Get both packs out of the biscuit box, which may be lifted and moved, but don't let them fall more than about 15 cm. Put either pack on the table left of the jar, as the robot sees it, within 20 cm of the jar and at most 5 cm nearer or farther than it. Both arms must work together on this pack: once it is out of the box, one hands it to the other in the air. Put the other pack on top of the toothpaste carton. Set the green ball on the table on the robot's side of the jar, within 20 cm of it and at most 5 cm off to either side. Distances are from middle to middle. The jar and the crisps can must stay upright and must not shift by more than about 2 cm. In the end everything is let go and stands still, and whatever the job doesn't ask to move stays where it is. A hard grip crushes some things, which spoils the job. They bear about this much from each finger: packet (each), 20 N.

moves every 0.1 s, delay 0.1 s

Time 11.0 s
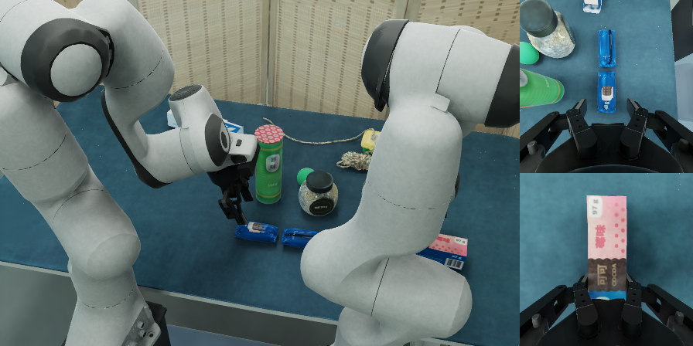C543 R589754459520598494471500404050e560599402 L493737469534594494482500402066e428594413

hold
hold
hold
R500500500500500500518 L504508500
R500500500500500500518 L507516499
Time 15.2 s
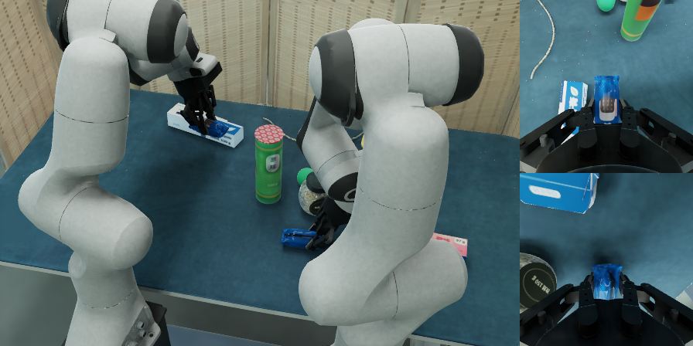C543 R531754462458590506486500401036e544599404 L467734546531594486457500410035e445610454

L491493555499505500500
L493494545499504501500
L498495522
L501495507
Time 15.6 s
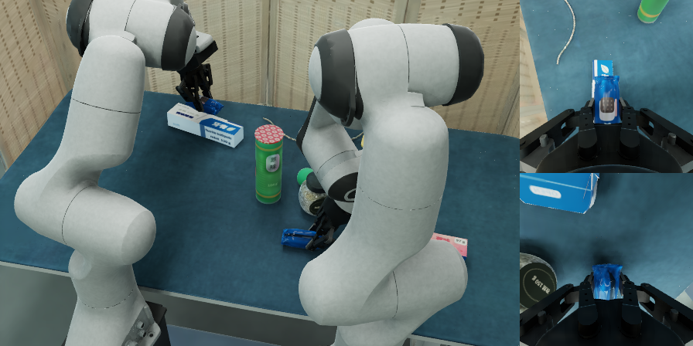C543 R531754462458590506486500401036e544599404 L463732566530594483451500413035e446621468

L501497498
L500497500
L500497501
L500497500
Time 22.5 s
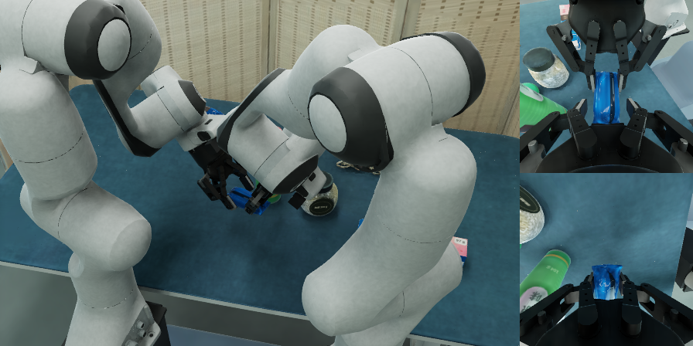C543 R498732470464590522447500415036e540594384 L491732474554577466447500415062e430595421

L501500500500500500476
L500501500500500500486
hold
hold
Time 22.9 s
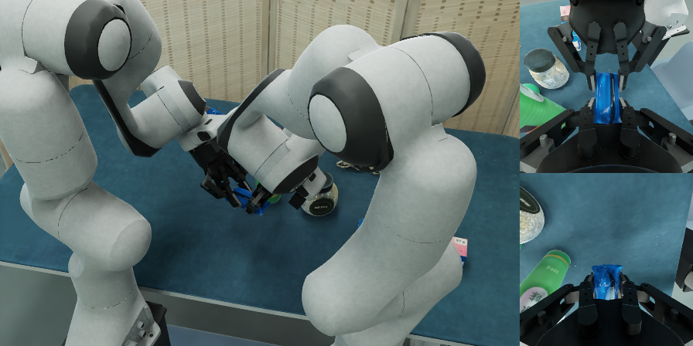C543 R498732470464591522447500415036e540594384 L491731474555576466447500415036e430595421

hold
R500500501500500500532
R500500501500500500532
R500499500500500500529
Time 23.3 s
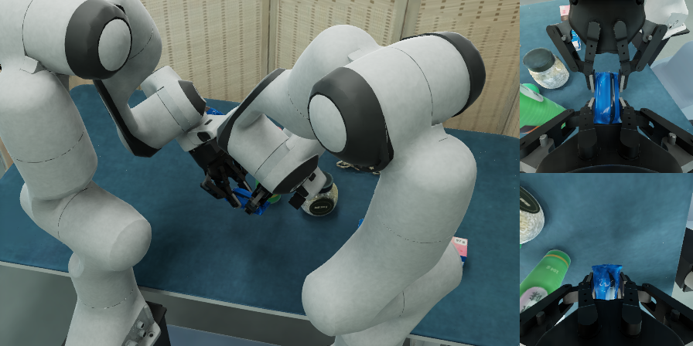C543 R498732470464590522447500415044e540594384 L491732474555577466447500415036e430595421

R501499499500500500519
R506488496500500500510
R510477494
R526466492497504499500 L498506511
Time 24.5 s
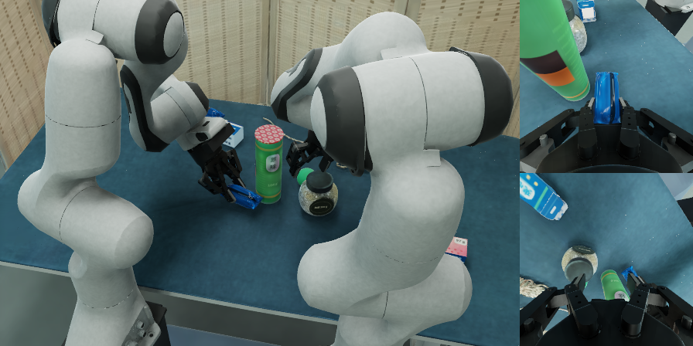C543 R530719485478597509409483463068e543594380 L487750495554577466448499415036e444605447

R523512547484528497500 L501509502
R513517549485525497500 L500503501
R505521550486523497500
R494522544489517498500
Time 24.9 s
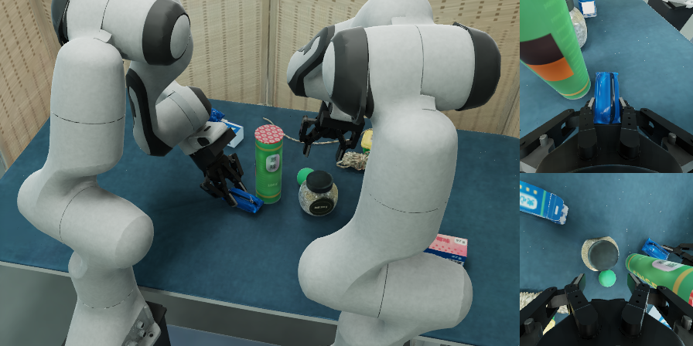C543 R538725503482598495402482506068e549599405 L488753495555577466448500415036e446607450

R491520537492512498500
R492510519497506499500
R498503506
R503499498
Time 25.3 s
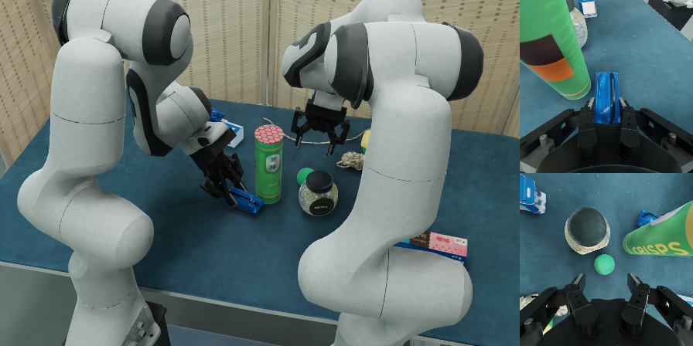C543 R535731516482598489403485521068e551607421 L488753496555577466448500415036e446607450

hold
R498501501
R499501501
hold
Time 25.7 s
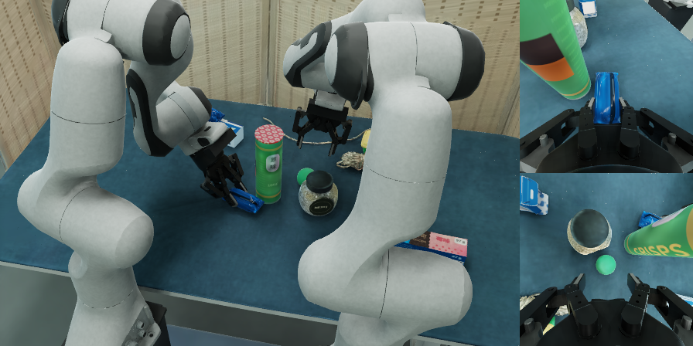C543 R535731515483598489403485521068e551607421 L488754496555577467448500415036e446607450

hold
hold
hold
R498509499500500500493 L500500500500499500528
R496519497500500500493 L499499500500499500528
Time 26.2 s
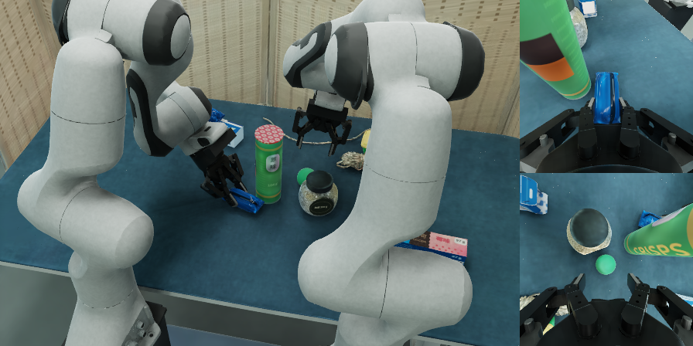C543 R535731515483598489403485521067e551607421 L488754496555577467448500414038e446607450

R494531495 L499499500500500500524
R494534495 L498498500500500500515
R494532496 L491488504500500500505
R495530497 L484478508
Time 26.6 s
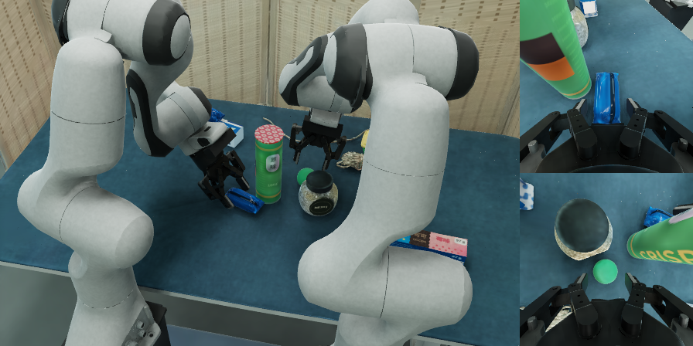C543 R533743513482598489404485521061e551610426 L487753496555577467448500414064e445607449

R497524498 L472462509
R498519498 L464455507
R500510499 L464458502
R500506499 L469465498
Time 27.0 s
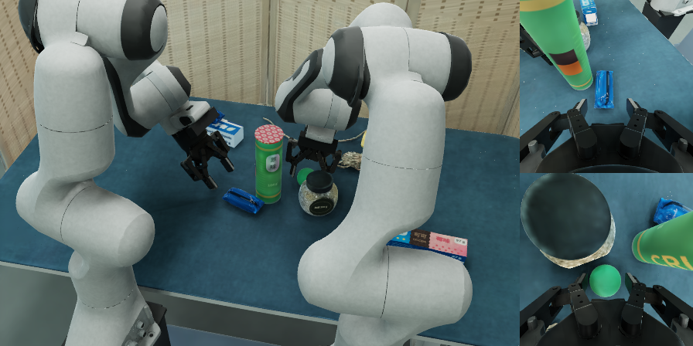C543 R531753512482598489404485521061e551614430 L476739500555577468449501414064e438601442

R501502499500500500469 L485484496
R501502499500500500469 L496496498
R501501500500500500473 L502503499
R500500500500500500482
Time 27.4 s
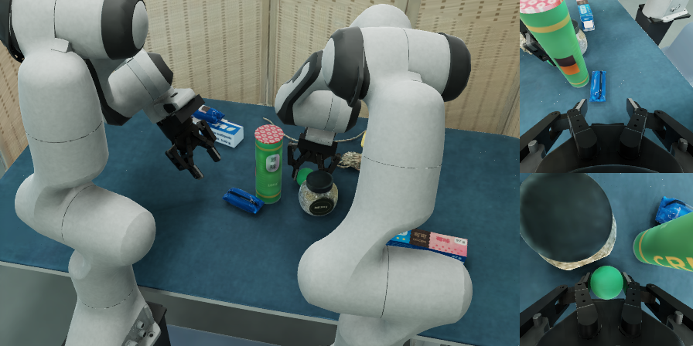C543 R531753512482598489404485522044e551615431 L471732499555577467448500414064e432598436

R500501499500500499491
R500501499500500499490
R500501499500500500490
hold
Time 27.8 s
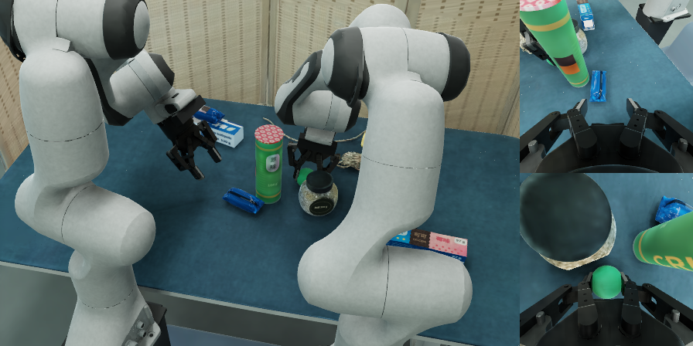C543 R531753512482598489404485522040e551615431 L471732499555577467448500414064e433598436

hold
hold
hold
R503489501
R505476502
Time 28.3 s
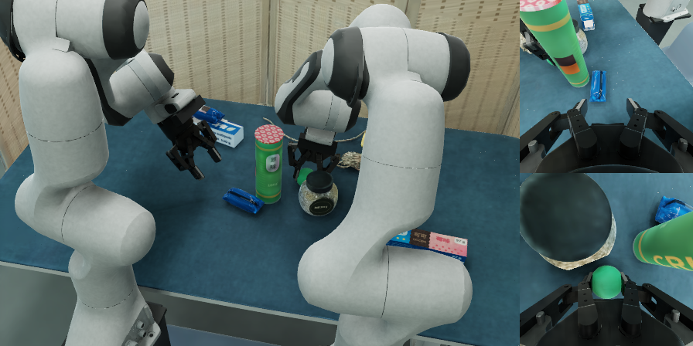C543 R531753512482598489404485522040e551614430 L471732499555577467449500414064e433598436

R512456499
R515445495
R522443485
R525446478
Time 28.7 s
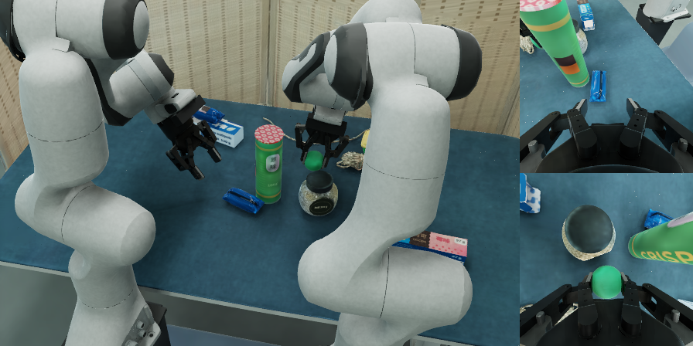C543 R536736512482598489404485522040e551607421 L471732499555577467449500414064e433598436

R521457467
R515466460
R506482449
R503490442
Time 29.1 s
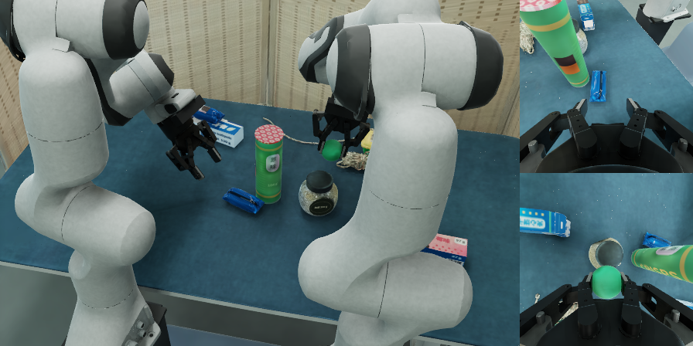C543 R544719499482598489404485522040e549598402 L471732499555577467449500414064e433598436

R497501439
R494508440
R488521449
R484528457
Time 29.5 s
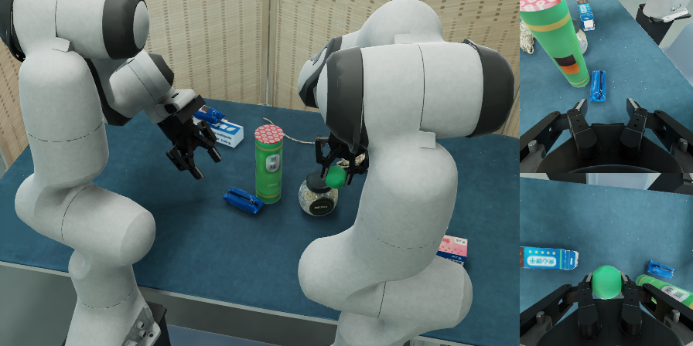C543 R543721475482598488404485522040e545594384 L471732499555577467449500414064e433598436

R477541471
R474550478
R477552487
R482549492
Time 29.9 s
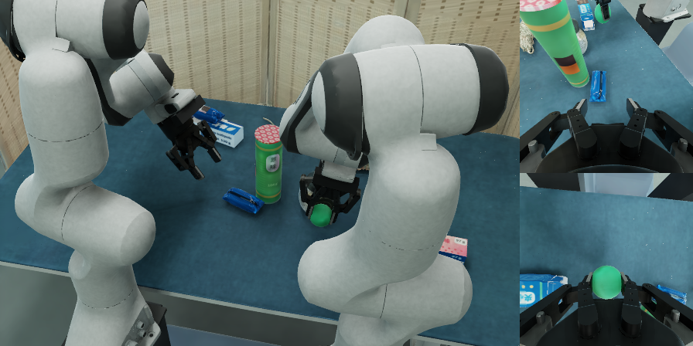C543 R534738462482598489404485522040e543595386 L471732499555577467449500414064e433598436

R492534498
R497525500
R500512502
R499506502
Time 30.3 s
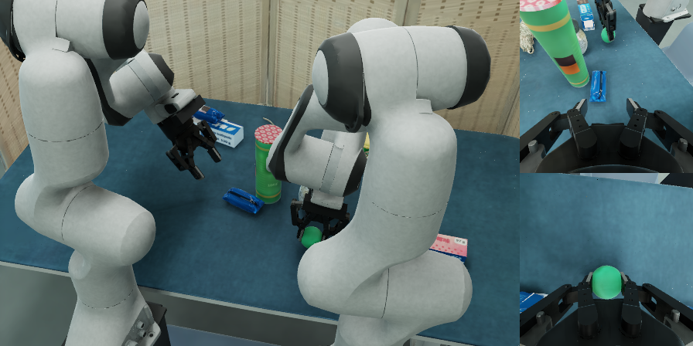C543 R531752461482598489404485522040e545597400 L471732499555577467449500414064e433598436

hold
hold
hold
hold
R500499500500499500528
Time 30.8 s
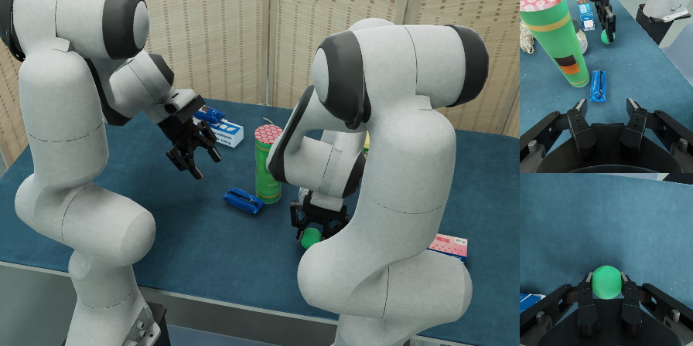C543 R530753461482598489404485522040e545598402 L471732499555577467449500414064e433598436

R500499500500500500528
R500499500500500500527
R500498500500500500518
R503485501500500500509
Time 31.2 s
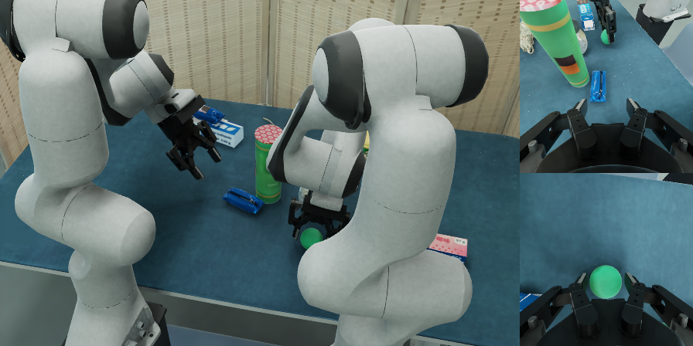C543 R530753461482598489404485522064e545598401 L471732499555577467449500414064e433598436

R505473502
R507458503
R507454502
R505454501
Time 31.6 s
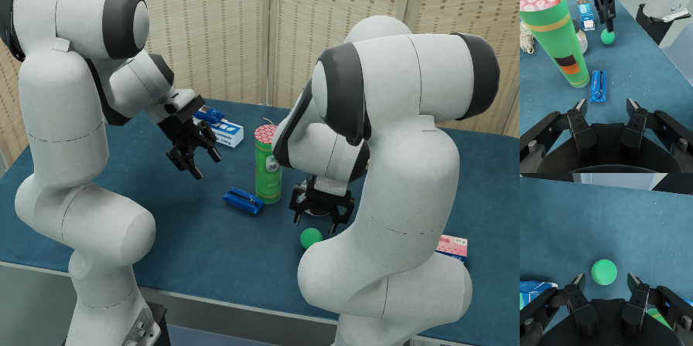C543 R532741462482598490404484521068e543595389 L471732499555577467449500414064e433598436

R504456500
R502465499
R502472499
R501487499
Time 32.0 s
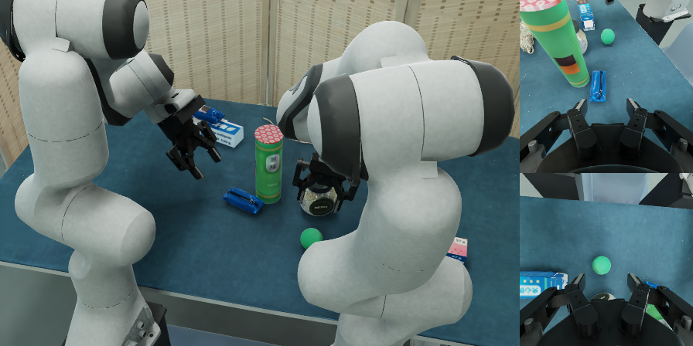C543 R533724463482598490404484521068e541594373 L471732499555577467449500414064e433598436

R502497499
R502502499
R502502501
R501501501
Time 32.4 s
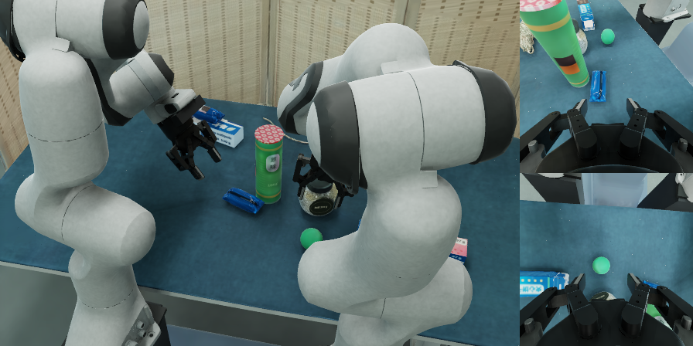C543 R533722462482598489404484522068e541594370 L471732499555577467449500414064e433598436

hold
hold
hold
hold
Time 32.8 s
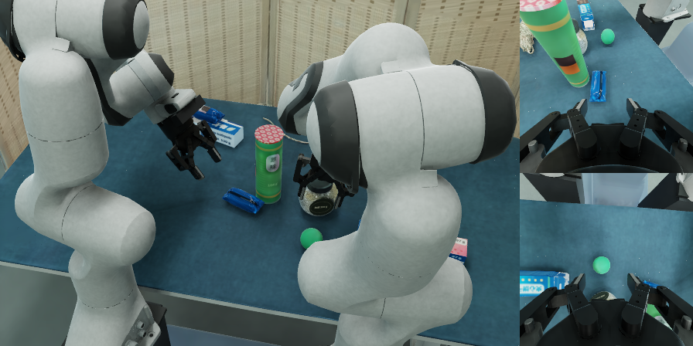C543 R533722463482598489404485522068e541594371 L471732499555577467449500414064e433598436

hold
hold
hold
hold
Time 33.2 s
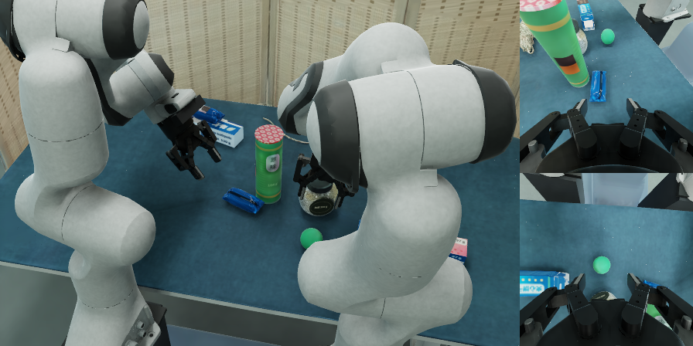C543 R533722463482598489404485522068e541594371 L471732499555577467449500414064e433598436

hold
hold
hold
hold
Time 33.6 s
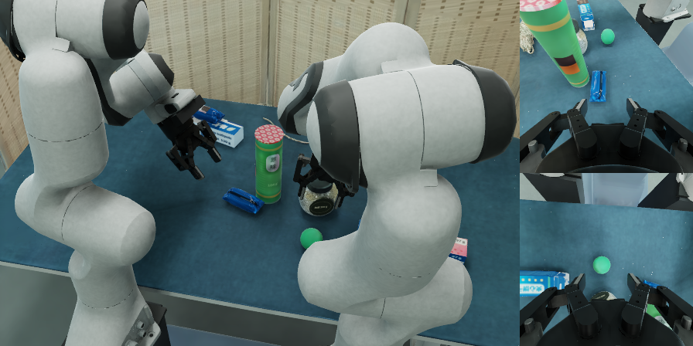C543 R533722463482598489404485522068e541594371 L471732499555577467449500414064e433598436

done
